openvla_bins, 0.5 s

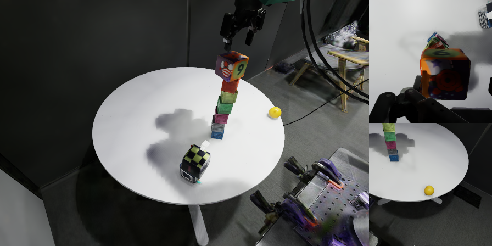R 169 -239 597, -3 70 71, -84 36 -40, 88. Camera 687, 1 -71 -71

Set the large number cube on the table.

128 125 133 128 128 130 255
